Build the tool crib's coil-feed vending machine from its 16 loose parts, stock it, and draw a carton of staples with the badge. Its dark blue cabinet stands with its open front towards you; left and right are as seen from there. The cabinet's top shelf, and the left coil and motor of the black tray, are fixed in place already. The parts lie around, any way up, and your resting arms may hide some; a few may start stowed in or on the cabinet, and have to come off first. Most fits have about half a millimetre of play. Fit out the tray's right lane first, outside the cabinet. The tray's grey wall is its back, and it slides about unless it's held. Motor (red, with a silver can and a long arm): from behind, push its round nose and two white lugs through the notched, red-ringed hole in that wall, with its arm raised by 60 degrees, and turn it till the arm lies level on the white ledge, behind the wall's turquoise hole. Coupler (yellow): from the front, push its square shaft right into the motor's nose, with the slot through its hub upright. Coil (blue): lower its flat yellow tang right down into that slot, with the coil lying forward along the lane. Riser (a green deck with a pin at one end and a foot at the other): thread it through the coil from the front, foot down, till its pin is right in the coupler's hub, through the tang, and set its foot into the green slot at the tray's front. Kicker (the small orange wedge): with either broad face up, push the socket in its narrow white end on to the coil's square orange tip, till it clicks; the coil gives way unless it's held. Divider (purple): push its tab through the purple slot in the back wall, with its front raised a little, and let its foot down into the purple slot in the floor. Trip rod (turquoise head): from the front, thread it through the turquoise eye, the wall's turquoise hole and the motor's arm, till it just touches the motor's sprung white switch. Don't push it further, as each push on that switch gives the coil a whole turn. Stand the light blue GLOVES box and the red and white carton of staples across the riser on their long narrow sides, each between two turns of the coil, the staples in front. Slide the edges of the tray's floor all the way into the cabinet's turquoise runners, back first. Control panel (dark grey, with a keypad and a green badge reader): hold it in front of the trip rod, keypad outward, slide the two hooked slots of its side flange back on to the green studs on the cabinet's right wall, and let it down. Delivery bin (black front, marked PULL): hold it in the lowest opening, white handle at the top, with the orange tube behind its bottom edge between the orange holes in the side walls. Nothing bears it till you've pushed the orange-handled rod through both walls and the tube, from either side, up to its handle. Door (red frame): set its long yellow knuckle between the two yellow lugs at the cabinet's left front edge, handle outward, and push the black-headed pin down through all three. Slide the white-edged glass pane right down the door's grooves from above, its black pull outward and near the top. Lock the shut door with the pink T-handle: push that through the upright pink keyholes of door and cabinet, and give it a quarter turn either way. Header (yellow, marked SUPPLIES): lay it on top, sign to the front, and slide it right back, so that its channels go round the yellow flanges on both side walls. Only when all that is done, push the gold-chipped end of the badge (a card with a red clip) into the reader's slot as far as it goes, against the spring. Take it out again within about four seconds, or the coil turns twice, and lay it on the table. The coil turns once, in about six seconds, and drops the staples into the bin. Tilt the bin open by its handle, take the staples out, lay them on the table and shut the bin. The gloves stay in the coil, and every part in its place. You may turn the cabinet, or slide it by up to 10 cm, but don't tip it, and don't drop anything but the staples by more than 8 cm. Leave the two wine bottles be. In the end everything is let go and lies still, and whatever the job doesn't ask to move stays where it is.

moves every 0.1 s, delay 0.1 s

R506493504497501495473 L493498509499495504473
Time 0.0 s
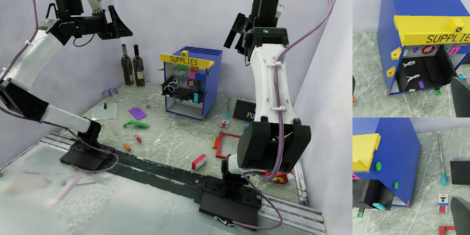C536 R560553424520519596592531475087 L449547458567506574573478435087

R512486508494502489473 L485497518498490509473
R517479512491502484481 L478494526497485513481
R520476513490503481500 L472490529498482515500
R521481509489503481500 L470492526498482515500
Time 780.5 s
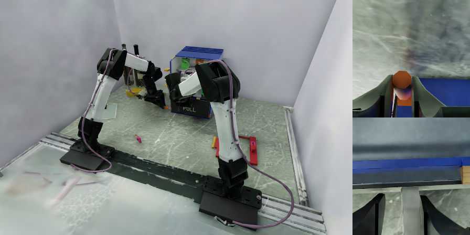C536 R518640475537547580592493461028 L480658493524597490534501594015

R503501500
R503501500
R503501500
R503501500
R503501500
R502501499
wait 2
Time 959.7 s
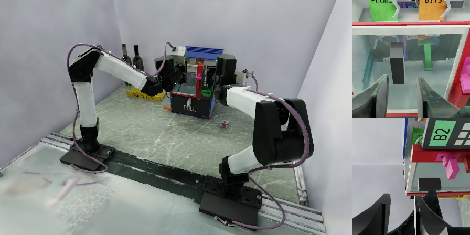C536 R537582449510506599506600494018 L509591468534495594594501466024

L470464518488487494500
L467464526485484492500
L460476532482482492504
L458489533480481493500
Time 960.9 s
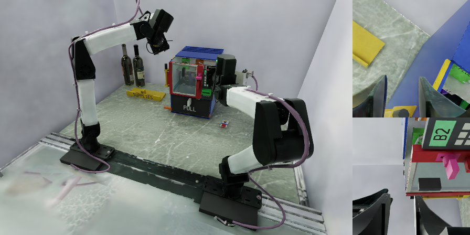C536 R537582449510506599506600494018 L480574494493535593592467519027

L475531514482489496500
L476532514483489496500
L476533515483489495500
L481526515486490495500
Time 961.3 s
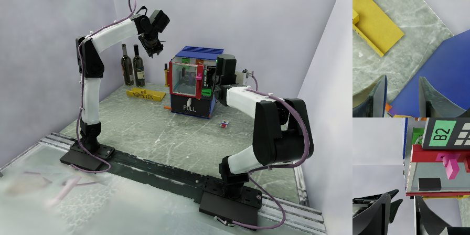C536 R537582449510506599506600494018 L472581500485552584586465537027

L476530519485489495500
L477533518484489495500
L480529516486490495500
L478533518486489495500
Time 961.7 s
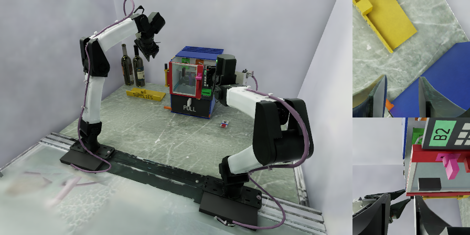C536 R537582449510506599506600494018 L465588506480563575579465551027

L478536517485489495500
L480534516486490494500
L479536519486489494500
L478539518486489494500
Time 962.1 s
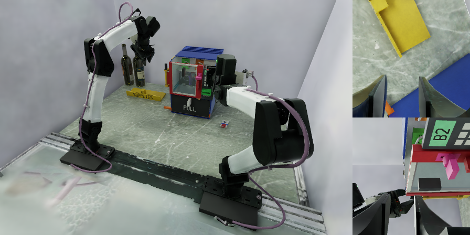C536 R537582449510506599506600494018 L458596512477574563570467564027

L479539518487490494500
L479542517486490494500
L480543517487490494500
L481544517487490494500
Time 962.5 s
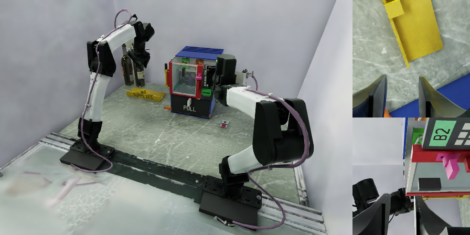C536 R537582449510506599506600494018 L451607518476582551560471575027

L486533512490493496500
L487533511490493496500
L486534512491493496500
L484540514490492495500
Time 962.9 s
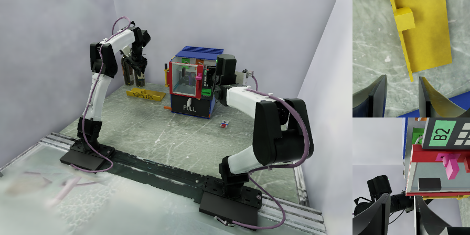C536 R537582449510506599506600494018 L446617522477588541552476582027

L485535511491493497500
L486537511491493497500
L488538511492494497500
L487539511492493496500
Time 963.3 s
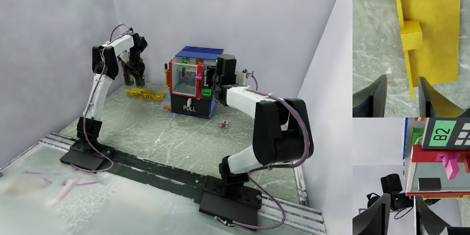C536 R537582449510506599506600494018 L442627526478592531545481587027

L487535510493494497500
L489533510495495498500
L493528510497497498500
L495525509498497498500
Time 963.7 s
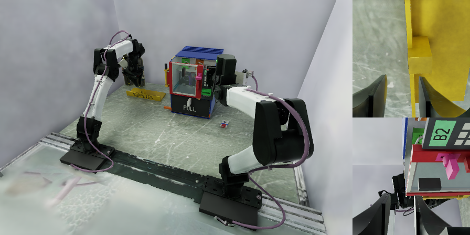C536 R537582449510506599506600494018 L439636527479595523539486591027

L494527507497497499500
L492529505496497500500
L493528503496498501500
L493526502496498501500
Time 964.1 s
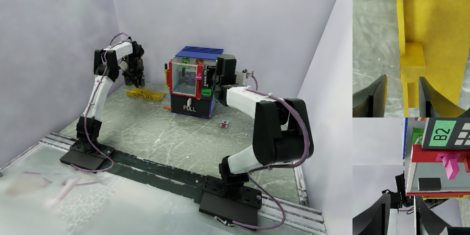C536 R537582449510506599506600494018 L438640530481595523537485592027

L493525502496498501500
L493525502496498501500
L492526501496498501500
L493522501496498501500
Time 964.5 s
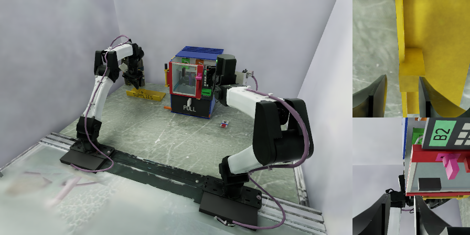C536 R537582449510506599506600494018 L438643530481596522536486592027

L494519500496499501500
L494516500497499501500
L494513500
L494510501
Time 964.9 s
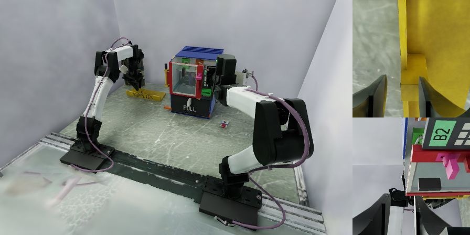C536 R537582449510506599506600494018 L438645530482596520535487593027

L494510500
L495510499
L496510499
L498507499
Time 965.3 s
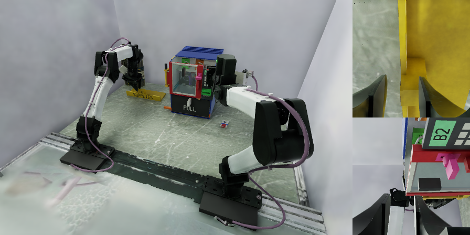C536 R537582449510506599506600494018 L437646531481596520535488593027

L499504499
hold
hold
hold
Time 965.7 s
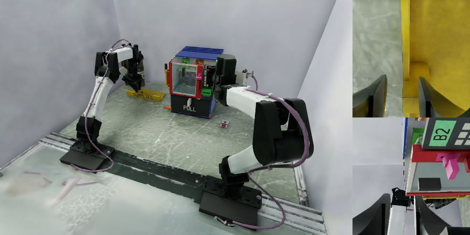C536 R537582449510506599506600494018 L436648531481596519535489593027

hold
L496507503
L494514505502500501500
L492519507
L493514506
L495505510504500501500
L496505510504500501500
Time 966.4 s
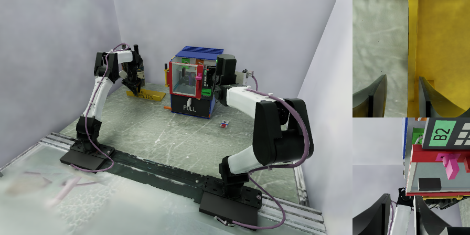C536 R537582449510506599506600494018 L435654531481597518533490594027

L496508506
L496507504
L496507504
L496507504
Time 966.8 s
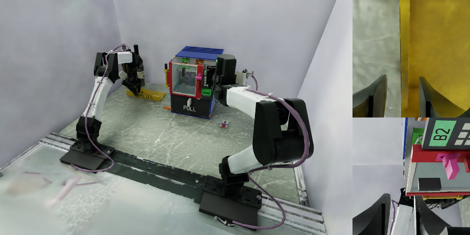C536 R537582449510506599506600494018 L434656532481596519533488594027

L496510503
L495512503
L496509502
L497506502
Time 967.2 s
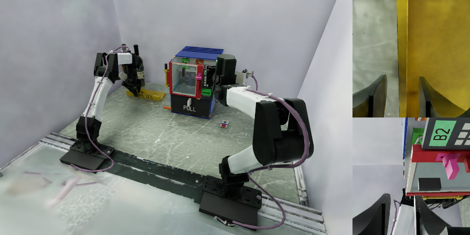C536 R537582449510506599506600494018 L434658533480596520533487594027

L497503501
L498501501
L498501501
L498500501
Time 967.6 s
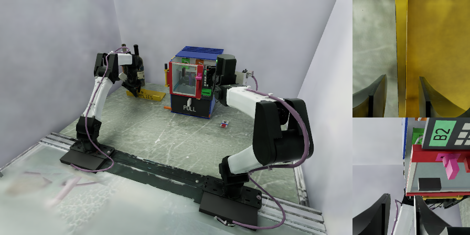C536 R537582449510506599506600494018 L434659533480596520533487594027

L498500501
hold
hold
hold
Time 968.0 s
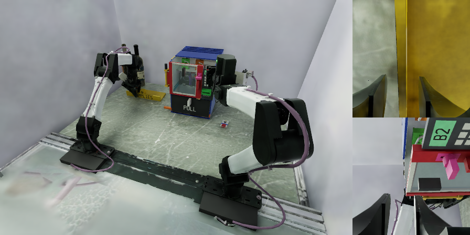C536 R537582449510506599506600494018 L433659533480596520534488593027

L500500501500500500473
L500500501500500500473
L500499501500500500483
L500499500500500500495
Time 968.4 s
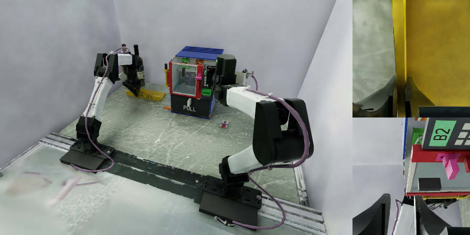C536 R537582449510506599506600494018 L433659533479596520534488593006

L500499500500500500495
L500499500500500500495
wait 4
L500499500500500500514
L500499500500500500514
L500498500500500500513
L500498500
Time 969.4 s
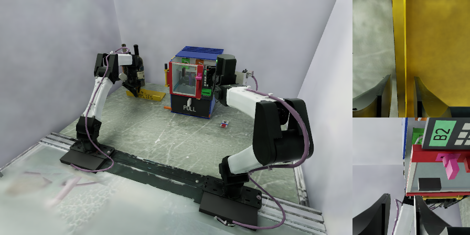C536 R537582449510506599506600494018 L433659533480596520534488593018

hold
hold
hold
hold
